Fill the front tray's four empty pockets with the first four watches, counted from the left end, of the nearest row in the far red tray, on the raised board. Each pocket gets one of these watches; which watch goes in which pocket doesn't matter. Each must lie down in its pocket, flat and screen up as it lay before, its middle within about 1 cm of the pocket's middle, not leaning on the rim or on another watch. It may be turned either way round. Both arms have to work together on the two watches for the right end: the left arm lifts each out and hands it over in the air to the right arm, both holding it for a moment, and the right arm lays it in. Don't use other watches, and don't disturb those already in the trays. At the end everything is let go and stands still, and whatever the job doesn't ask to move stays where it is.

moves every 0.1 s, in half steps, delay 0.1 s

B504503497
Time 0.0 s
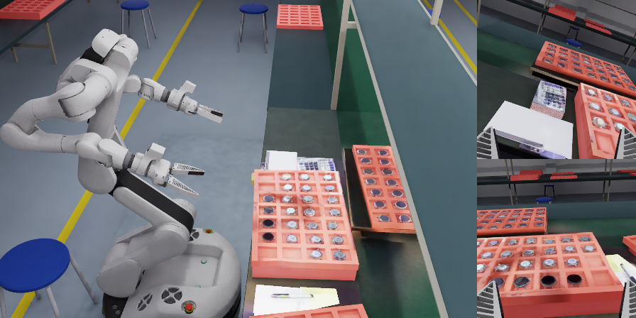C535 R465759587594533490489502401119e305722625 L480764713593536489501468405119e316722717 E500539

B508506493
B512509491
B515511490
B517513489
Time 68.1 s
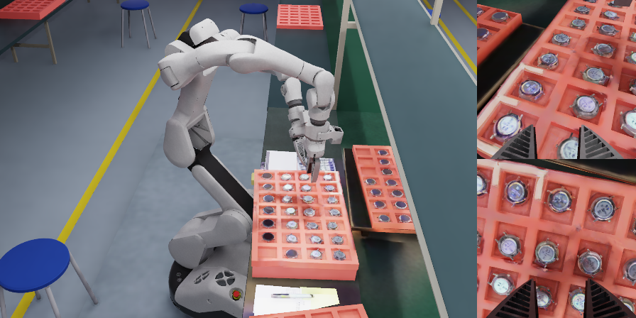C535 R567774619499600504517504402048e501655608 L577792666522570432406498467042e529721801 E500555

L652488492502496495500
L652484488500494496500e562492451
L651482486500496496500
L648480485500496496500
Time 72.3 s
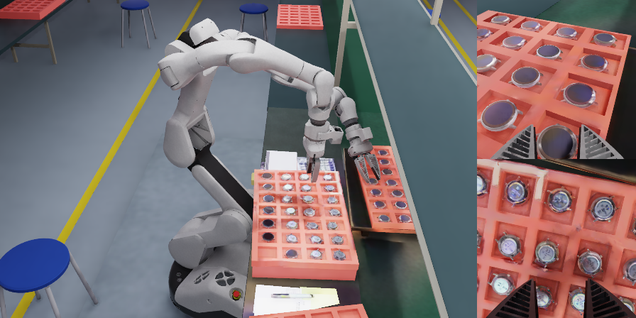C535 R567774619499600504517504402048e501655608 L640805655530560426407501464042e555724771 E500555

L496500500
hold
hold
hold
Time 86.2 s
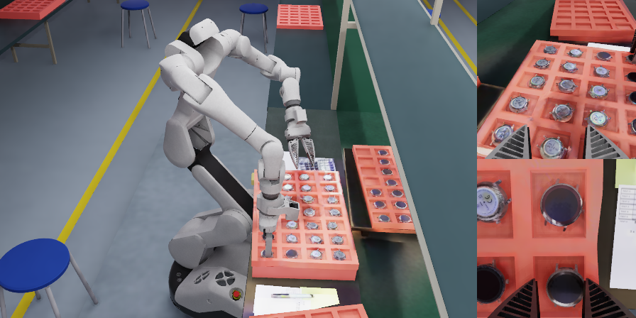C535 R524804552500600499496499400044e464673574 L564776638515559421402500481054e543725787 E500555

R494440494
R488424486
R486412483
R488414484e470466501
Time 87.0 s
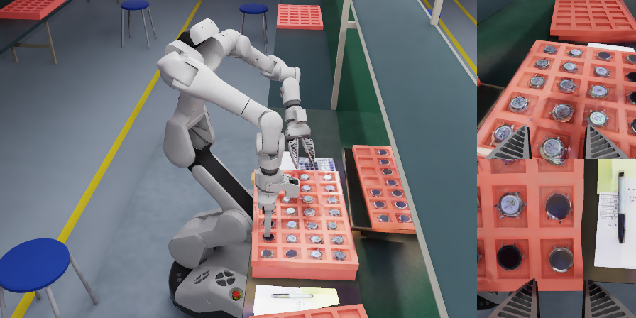C535 R522779551500600500495500400044e457661575 L564776638515559421402500481054e543725787 E500555

R493494492
R493498492
R492498491
R492498491
R493498492
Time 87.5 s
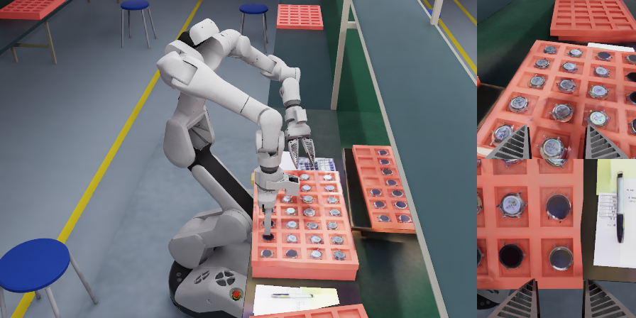C535 R522777550500600500496500400044e457660575 L564776638515559421402500481054e543725787 E500555

R495500496
R496500498
hold
hold
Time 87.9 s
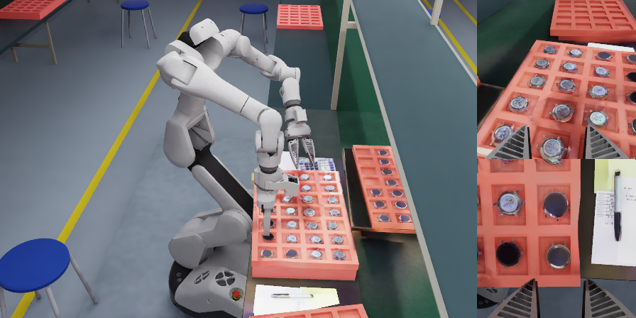C535 R521777550500600500495500400044e457660575 L564776638515559421402500481054e543725787 E500555

hold
hold
hold
hold
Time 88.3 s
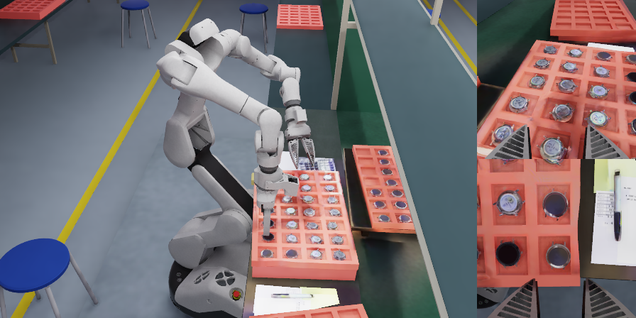C535 R521777550500600499495499400044e457660575 L564776638515559421402500481054e543725787 E500555

hold
hold
hold
hold
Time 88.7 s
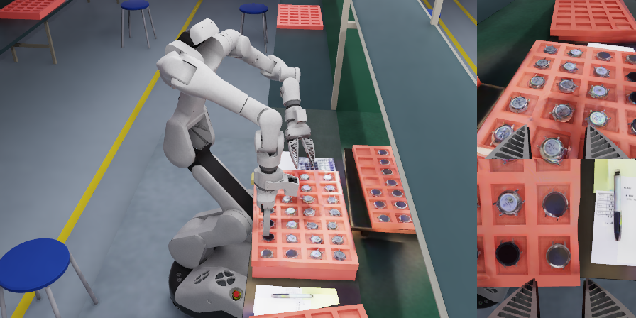C535 R521777550500600499495499400044e457660575 L564776638515559421402500481054e543725787 E500555

done
